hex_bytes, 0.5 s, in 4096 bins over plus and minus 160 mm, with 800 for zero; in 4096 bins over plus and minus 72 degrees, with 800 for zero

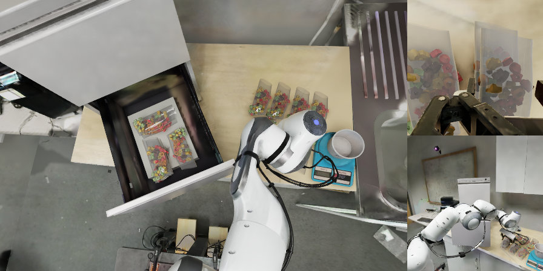R 134 897 194, -25 97 8, -92 -26 29, 75. Camera 952, -11 96 25, 99 11 0

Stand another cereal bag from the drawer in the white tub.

7FF80B773800800800272
